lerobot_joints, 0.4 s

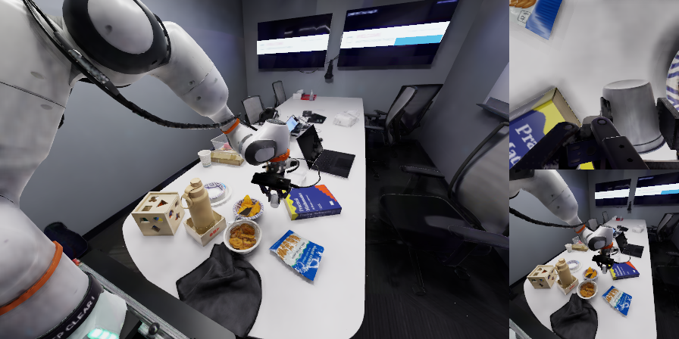R joints -4 39 -18 -110 23 147 -40, 579 -225 128, 1 2 -100, -4 100 2, 39. Camera 32 -413 641, 76 38 -52, 42 -91 -5
{"j1.pos": -4.0, "j2.pos": 39.1, "j3.pos": -17.5, "j4.pos": -109.7, "j5.pos": 23.0, "j6.pos": 146.7, "j7.pos": -40.4, "grip.pos": 45}

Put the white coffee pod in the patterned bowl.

{"j1.pos": 5.2, "j2.pos": 35.9, "j3.pos": -19.1, "j4.pos": -114.5, "j5.pos": 21.3, "j6.pos": 148.0, "j7.pos": -29.5, "grip.pos": 0}
